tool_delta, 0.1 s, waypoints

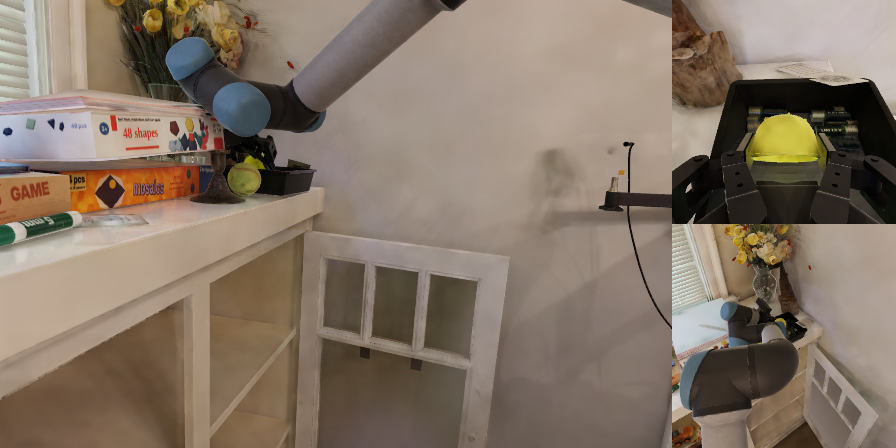R -171 48 938, 26 61 74, 94 0 -33, 53. Camera 103, 1 18 98, 100 -6 0

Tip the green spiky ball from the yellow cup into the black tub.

R522503482500469499460
